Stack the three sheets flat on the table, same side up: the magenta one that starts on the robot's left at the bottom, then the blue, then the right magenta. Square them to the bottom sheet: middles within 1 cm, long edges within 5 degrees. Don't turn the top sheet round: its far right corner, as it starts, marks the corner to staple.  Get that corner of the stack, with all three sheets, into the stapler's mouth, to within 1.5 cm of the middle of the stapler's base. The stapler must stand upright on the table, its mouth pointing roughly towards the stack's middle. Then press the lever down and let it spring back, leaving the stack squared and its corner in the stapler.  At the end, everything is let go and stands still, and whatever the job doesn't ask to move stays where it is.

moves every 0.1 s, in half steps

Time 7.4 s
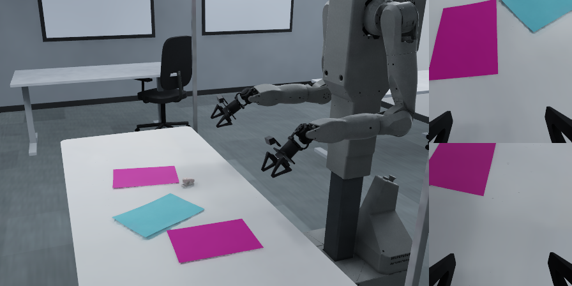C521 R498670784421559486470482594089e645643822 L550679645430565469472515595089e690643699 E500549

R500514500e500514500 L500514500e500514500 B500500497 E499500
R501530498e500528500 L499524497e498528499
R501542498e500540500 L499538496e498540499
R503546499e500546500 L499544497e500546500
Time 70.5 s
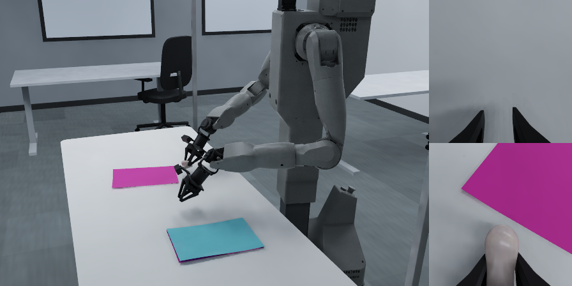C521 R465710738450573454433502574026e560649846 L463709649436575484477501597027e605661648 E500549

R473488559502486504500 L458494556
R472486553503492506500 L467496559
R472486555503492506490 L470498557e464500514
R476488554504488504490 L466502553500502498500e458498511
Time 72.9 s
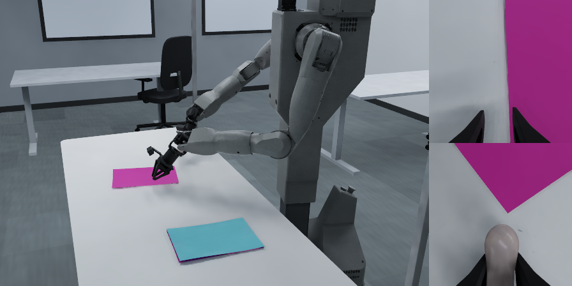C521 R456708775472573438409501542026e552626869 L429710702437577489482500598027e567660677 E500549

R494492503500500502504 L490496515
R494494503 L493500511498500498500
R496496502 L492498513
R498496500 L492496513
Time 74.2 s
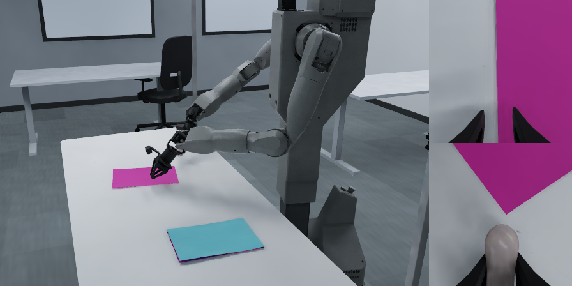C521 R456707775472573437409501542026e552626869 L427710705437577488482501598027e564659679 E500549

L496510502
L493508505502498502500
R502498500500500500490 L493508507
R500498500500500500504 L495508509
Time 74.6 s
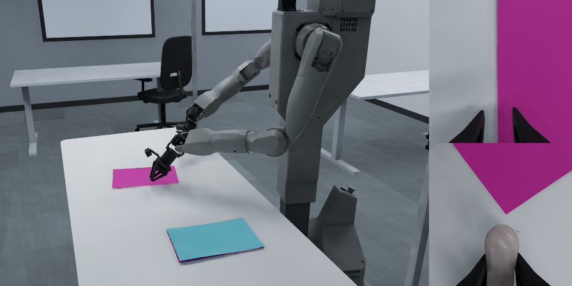C521 R456707775472573437409501542026e552626869 L426713705437577487481501598027e563659680 E500549

L495508508
L495508506502498500500
R502498500500500500490 L496506504
R500498498 L496508504
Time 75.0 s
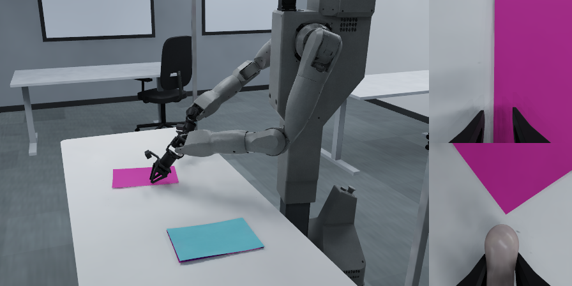C521 R456707775472573437409501542026e552626869 L426716706438577487480501598027e562659681 E500549

R500498500500500500504 L496508502
L496506500
L502506502
R500498500500500500490 L504506504
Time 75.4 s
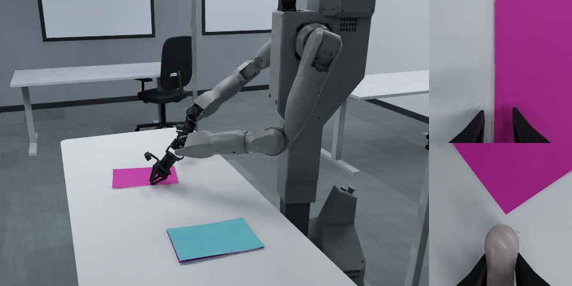C521 R456707775472573437409501542026e552626869 L425718705438577486480501598027e562659681 E500549

L506508503
R500496498500500500504 L508510501
L508510501
L510512501
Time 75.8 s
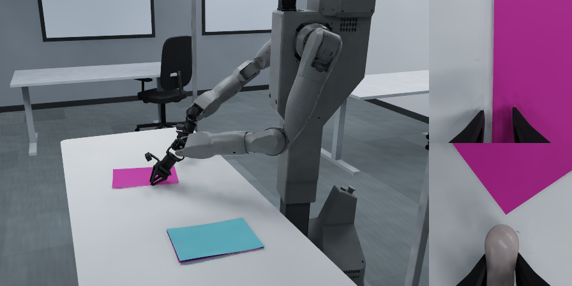C521 R456707775472573437409501542026e552626869 L426719706437577487480500598027e562659681 E500549

L510512499
L508510499
R500498500500500500490 L508510499
L500500500
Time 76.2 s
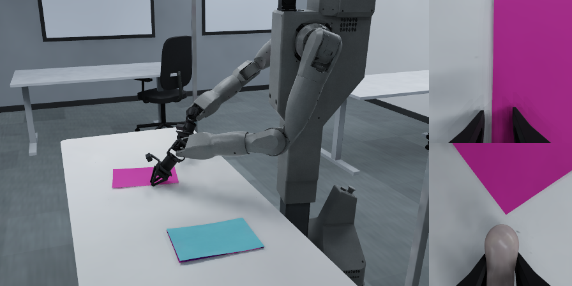C521 R456707775472573437409501542026e552626869 L426719706437576487480500598027e563659682 E500549

R500498500500500500504
hold
hold
L502502496500500500473
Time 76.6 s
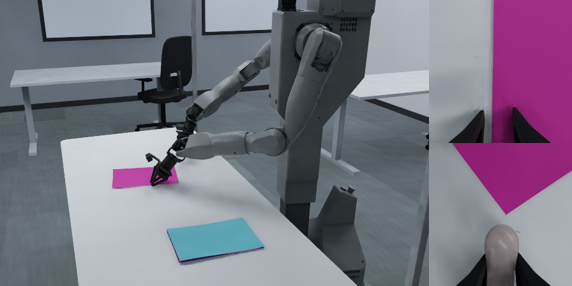C521 R456707775472573437409501542026e552626869 L426719706437576486480501598021e563659682 E500549

L502502498500500500473
R500496500500500500490 L502500500500500500485
L502500500500500500492
R500498500500500500504 L500500500500500500492
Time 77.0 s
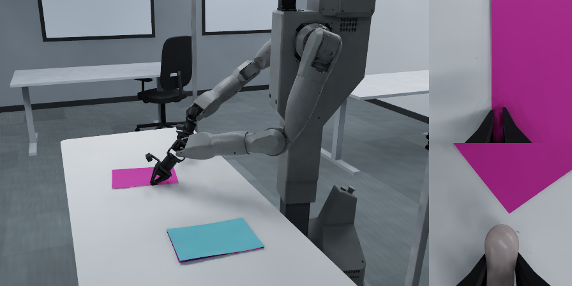C521 R456707775472573437409501542026e552626869 L426719706436576487480500598008e563659682 E500549

L502500500500500500492
hold
hold
L509482491
L514464479
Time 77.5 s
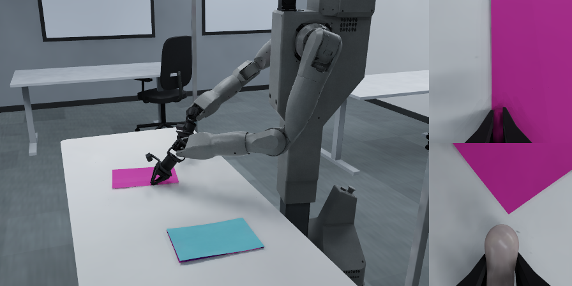C521 R456707775472573437409501542026e552626869 L427719706437577487480500598008e564659680 E500549

R500496500500500500490 L529462457
L531466435
R500498500500500500504 L530476433
L536488434496496500492
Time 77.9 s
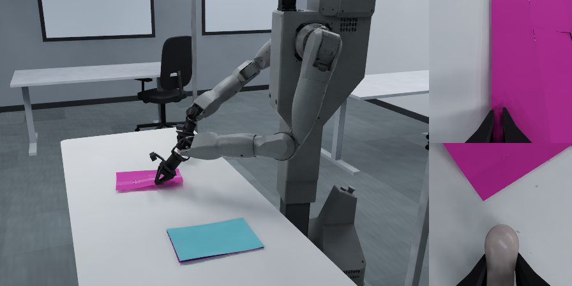C521 R456707775472573437409501542026e552626869 L433715696437577487480500598008e571661673 E500549

L539488436
L541488436
L528490449
R502498500500500500490 L528492443498498502492
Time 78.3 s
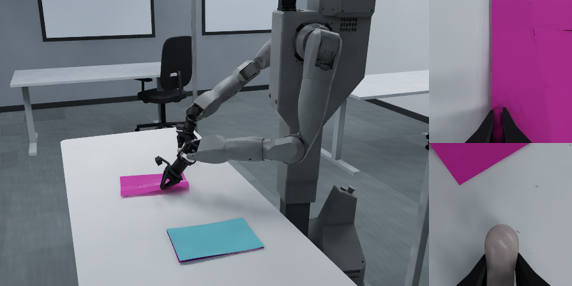C521 R456707775472573437409501542026e552626869 L440715685438577485479501598008e579662666 E500549

R500496500 L532488443
R500496500500500500504 L537484438500498502492
L530492447
L528490445
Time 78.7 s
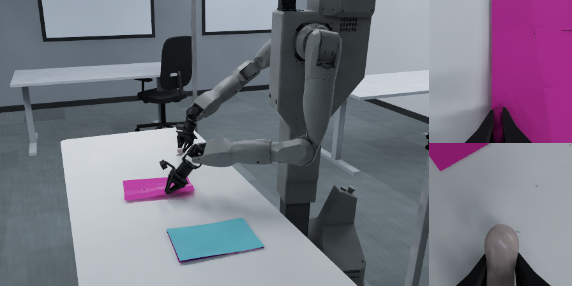C521 R456707775472573437409501542026e552626869 L447715674438577485477501597008e586662659 E500549

L532486445500498502492
L537484440
L530492447e531486453
R502498482500492500500 L530490447e530484451
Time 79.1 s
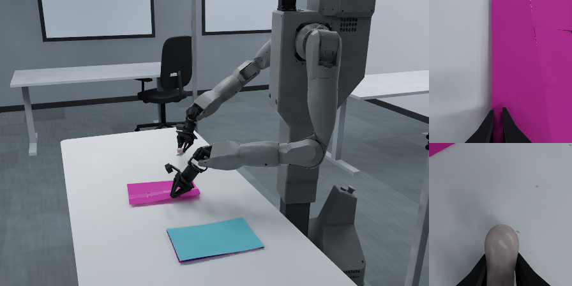C521 R456707775472573437409500541026e552626869 L453715665439578485477500597008e593661651 E500549

R502500464500484500500 L531486441
R497496453500480502490 L534482433498498504492
R494490459498486502504 L528490447
R497490453498484502500 L530492451
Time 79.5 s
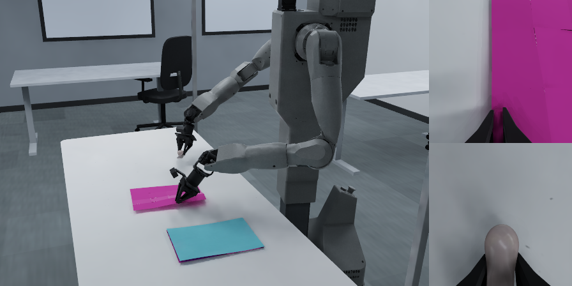C521 R457708769479573435405500531026e548627865 L460715653439577484475501597008e599659644 E500549

R500496448500478500500 L532484449
R497496439500476500500 L537484440500498504492
R494490447498484502500 L530490445
R496490447498482502500 L528488449e527474457
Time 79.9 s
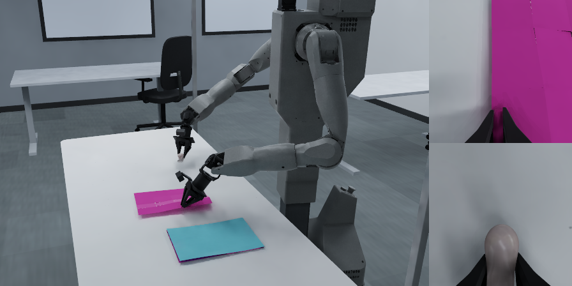C521 R457709759488573433402500517026e542629859 L466715644438577483474500597008e606656637 E500549

R500496446498478502500 L532488447e530470451
R496496441500476502500 L535482438
R495492451498482502490 L528488445
R498490447498482500490 L528488449496498502492
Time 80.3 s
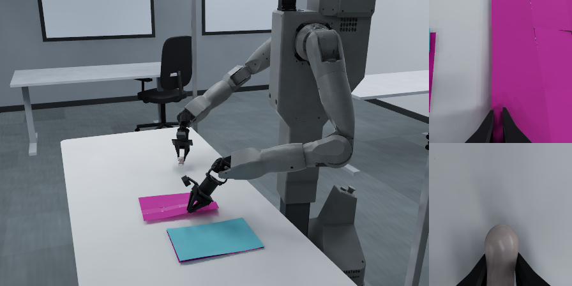C521 R458709751498573432400500503026e537630853 L473715633439577483474501597008e612651629 E500549

R498494445500478500504 L530486449
R495496439500476502500e468512446 L538488444500498502492
R496490447498482502500e479512457 L530490451
R500492446496482500500 L528488449
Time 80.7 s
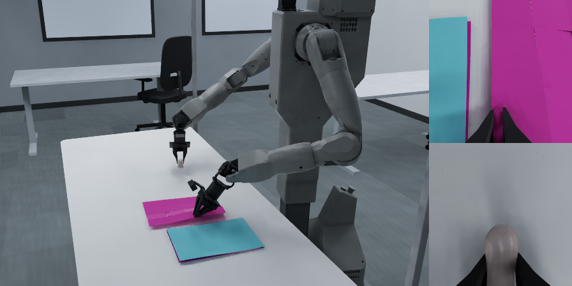C521 R458709741508573432401500489026e531632844 L479715624439577482473501596008e618647624 E500549

R504498446498478500500 L530488447
R497500441500476502500 L539490438
R498492449500484502500 L530490449496498500492
R498488443498482502500 L525488453
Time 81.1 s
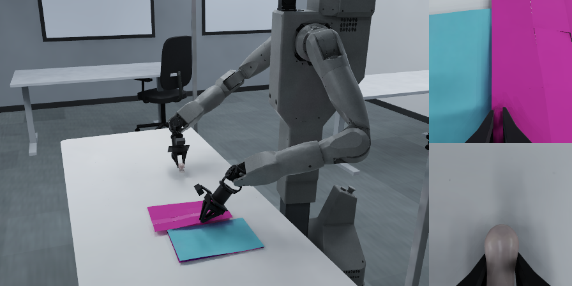C521 R459711733516574434403500477026e527633837 L485714614439577482472501596008e623642620 E500549

R500494446498478500500 L530486449
R496498443500474500500 L541492440
R498492449500482502500 L532492449e526478487
R500488444498482502500 L528490451498498500492e523482491
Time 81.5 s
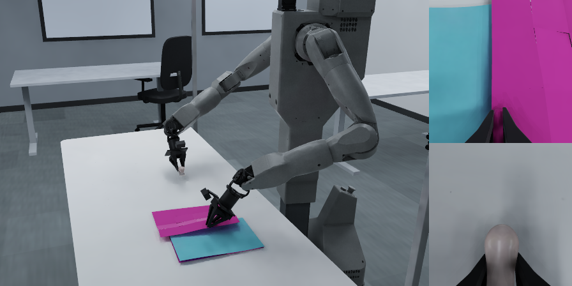C521 R460711723526573437408500461026e521633825 L492713603439577481472501596008e628637615 E500549

R502492442498478500500 L531492453
R497498441500476500500 L540496444
R500492448500482502500 L531496455
R502490444498482502490 L528492449496498500492
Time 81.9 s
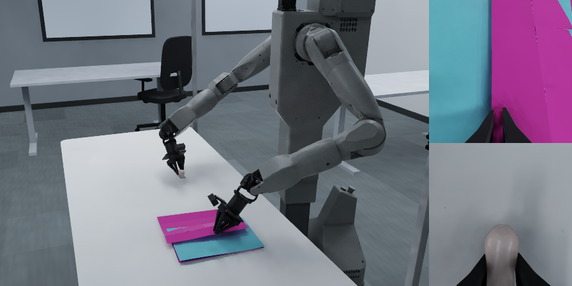C521 R460711714535573441414500449026e516633814 L499714594439577481471500596008e633633613 E500549

R504494448498480500504 L525488453
R497500455502480500500 L530490451
R499494454500482500500 L527492453496498500492
R498488462498488502500 L515492472e512490499
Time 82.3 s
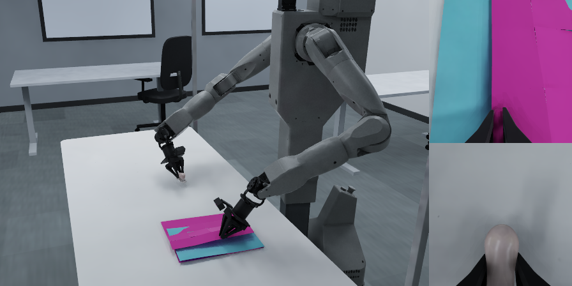C521 R460713708541574446420501439026e514632803 L504714586439577480470501595008e635629610 E500549

R500492468498490502500 L510492483
R501496474500490500500 L508492483
R498498480502492500500 L512494483
R500496480500492500500 L510494485
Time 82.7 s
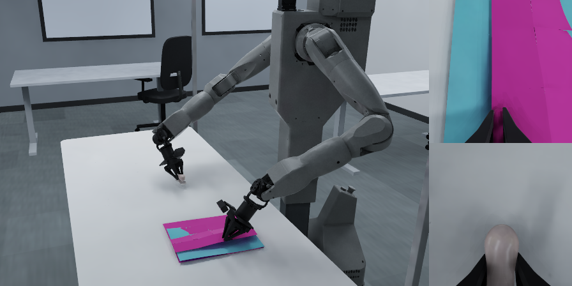C521 R460712704544574448424500435026e512631796 L506714582440577480469500595008e637628610 E500549

R502492478500492500500e502498466 L504490486
R503492476500492500500 L502486484
R503496476498494500500 L502486484
R504500480498492500500 L504488484
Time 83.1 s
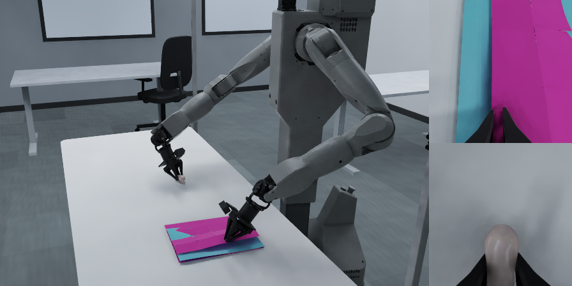C521 R461712700547573451428499431026e512631790 L508714579440577480469500595008e638627609 E500549

R503498488 L499490492
R501492492500498500490 L496490498
R498492498500500500504 L494490499
R498494500 L492488499
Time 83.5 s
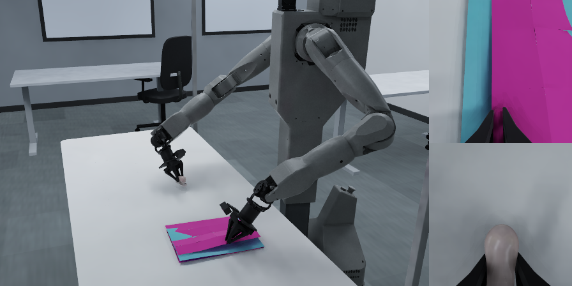C521 R461712698548573451429499430026e513631788 L509714579440577480469500595008e638626609 E500549

R498494500 L492488501
R498496500 L494488501
R498496500 L494490501
R500496500 L496492500
R500496500 L496494500
L498494500
L498496500
L500496500
R500498500500500500490
R500496500500500500504
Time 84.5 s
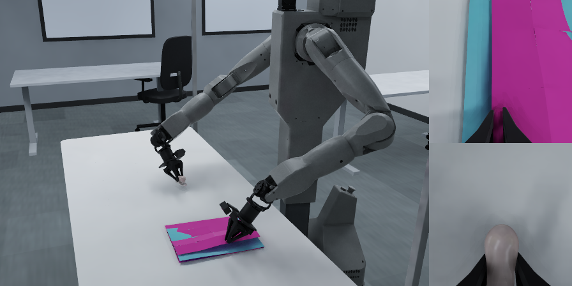C521 R461712698548573452429499429026e512630788 L509714578439577480469501595008e638626609 E500549

R500496500
hold
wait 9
L503502488
L509506477500498500492
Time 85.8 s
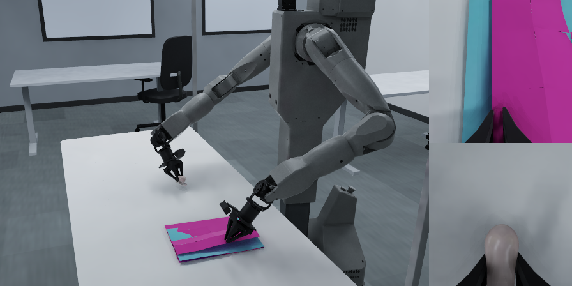C521 R461712698548573452429499429026e512630788 L508713578439577480470500595008e638626609 E500549

R500512500 L512508469
R500526498 L514510467
R502530498 L509506475
R507526495 L508504481
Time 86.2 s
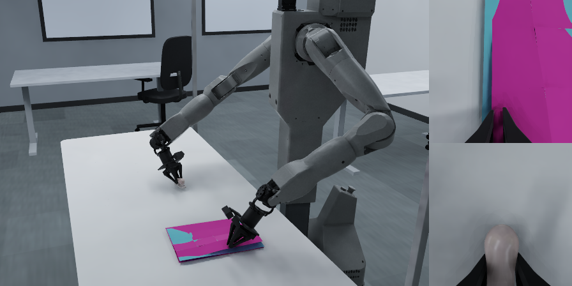C521 R460715700547574452429500430026e513630785 L510715573439577480469501595008e638625608 E500549

R505520492 L506504487
R505516492500498500490 L506504487
R504510496500498500525 L505504491500500500514
R504504496500500500525 L503500494500500500512
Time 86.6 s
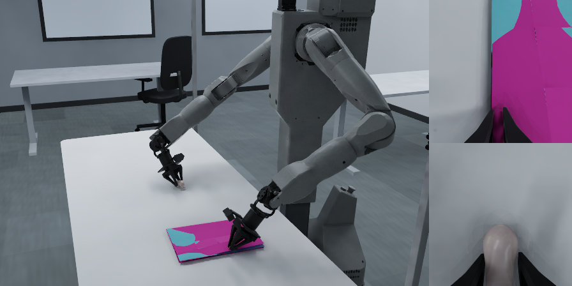C521 R460718699548573452429500430032e513630781 L511716571439577479469501595009e638625608 E500549

R506504499500500500518 L502498498502500500510
R504504500
R504504502
R504502498
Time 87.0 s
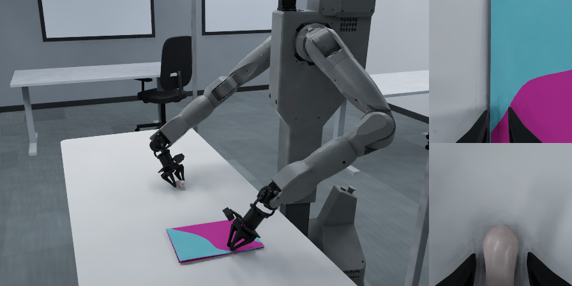C521 R460718698548573451429500430049e514631781 L511716571439576480469500595019e638625608 E500549

R504502498
hold
hold
R500468500 L500486500
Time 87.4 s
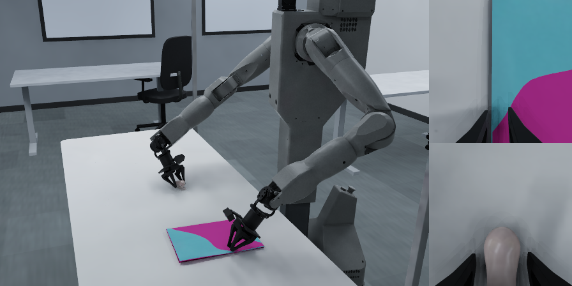C521 R461718698548573452429500429049e514631782 L511716571439576480469500595019e638625608 E500549

R500438500 L500476500
R498436504 L500474498
R497450526498512502500 L479464522498500502517
R502456538498522500500 L462454536497500506517
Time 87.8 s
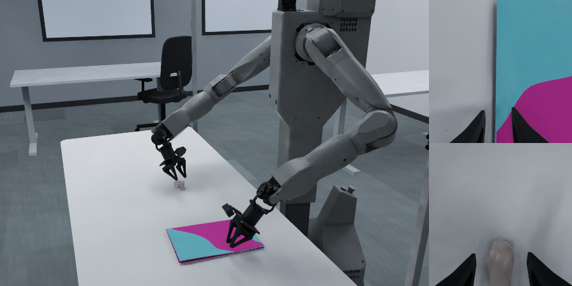C521 R462709696547573451428499430049e512630790 L510711570439576478468501595025e638623607 E500549

R507470545494528499500 L442466554499502510511
R514496550496528498500 L436486551499500510500
R519510548496526496500 L431498555499500510500e466550532
R517508530498516496500 L457500537499500506500e479536526
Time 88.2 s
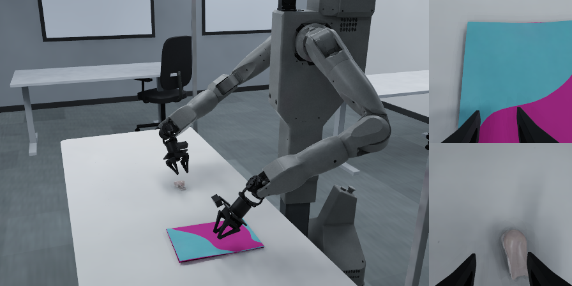C521 R464706704537571439416497446049e517634810 L498708580434572478469501595035e634629610 E500549

R513502524496516498500 L456496533499500508500
R511496523494522499500 L449500539497500508500
R515492528492526499500 L433494545497500512500
R510506533498516498500e533516542 L452492535501500508500
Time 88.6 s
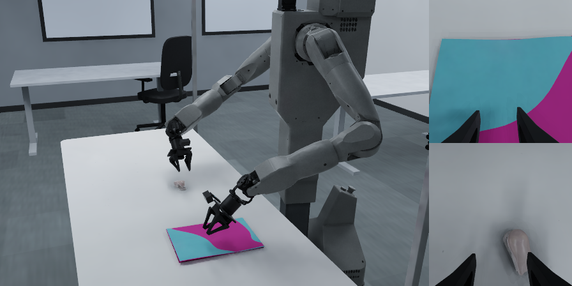C521 R465704706527567431409494458049e522637819 L489708588430568477470501595035e628636614 E500549

R514514538500516496500e538516541 L456496531499498506500
R516508532498522496500 L450500535497498508500
R523500529494526497500 L433496545497500512500
R515504526496516498500 L453496539501500508500
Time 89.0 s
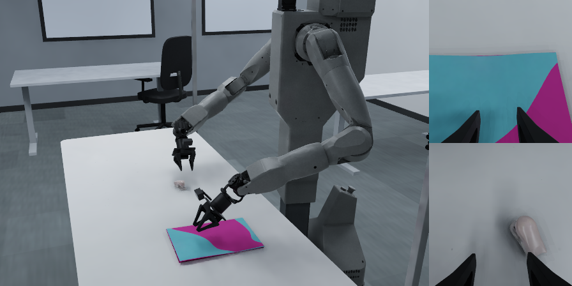C521 R468704709519565427405494470049e529640826 L481709593428565476469502595035e623640617 E500549

R515508532498516498500 L456496535501500506500
R511504531496522498500 L450500535497498508500
R515494532492526497500 L435496543497498510500e455536541
R515506528498516498500 L453494541501500508500
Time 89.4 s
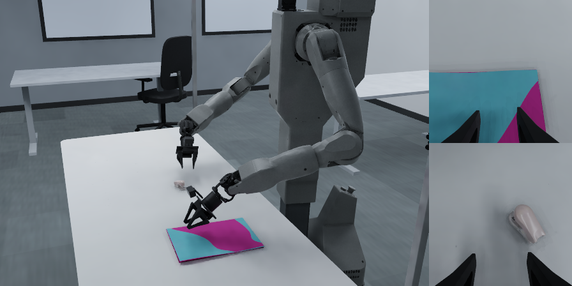C521 R469705715507562422401494486049e537642834 L471709600425561474468501595035e616646623 E500549

R520512534498518496500 L457498542501500508500
R518504536494528497500 L449500541497500508500
R519498528494524497500 L454500531497500506500
R529514544496526496500 L469492525
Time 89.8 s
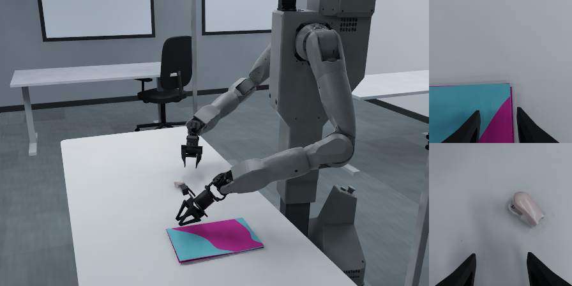C521 R471705720494559420400494503049e545644841 L463711607423558474469501595035e610650628 E500549

R525510547494536495500 L489490507
R524504535494522495500 L496492500
R528512533496518496500 L498494500
R517506532496524498500 L498494500
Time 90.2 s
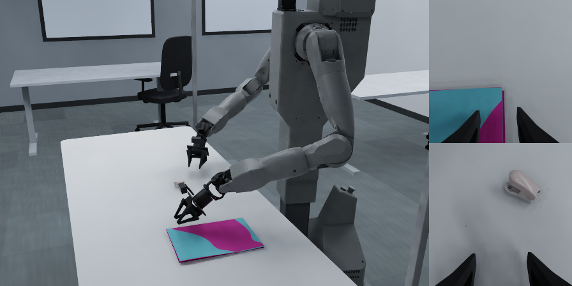C521 R475708727483557420402496518049e555646847 L462710608422558475469500595035e609650628 E500549

R513494528494524499500 L500496500
R520506522498512496500 L500496500
R516510520498510496500e533504510 L500496502
R508500519498512498500e531504508 L498496500
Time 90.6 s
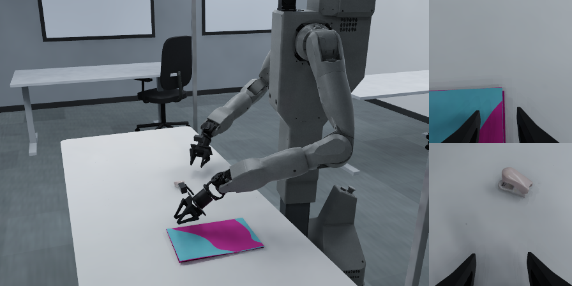C521 R476707731472554421405497532049e563647850 L462710608422558475469500595035e609650628 E500549

R506496517496514500500
R515502512496512498500
R516506516498512496500
R512504519498512498500
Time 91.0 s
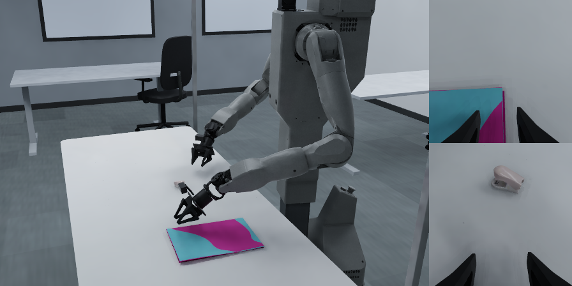C521 R477707733465553422408499540049e568648851 L462710608422558475469500595035e609650628 E500549

R504498515498508500500
R503498510
R502498504
R500494502
